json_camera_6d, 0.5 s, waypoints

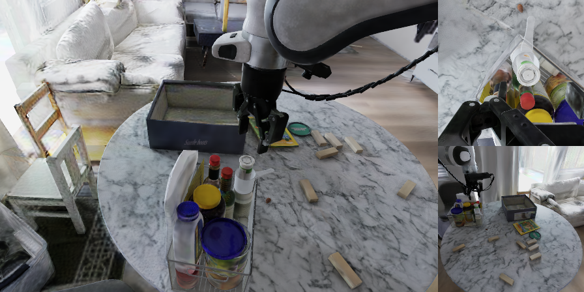R 68 -12 571, -6 78 63, 48 57 -66, 69. Camera 596, 6 -77 -63
{"arm": {"position": [0.068, -0.012, 0.571], "rotation": [0.875, -0.265, 0.406, 0.482, 0.572, -0.664], "gripper": 0.069}}

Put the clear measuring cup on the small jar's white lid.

{"arm": {"position": [0.066, -0.011, 0.573], "rotation": [0.874, -0.266, 0.407, 0.483, 0.570, -0.665], "gripper": 0.068}}
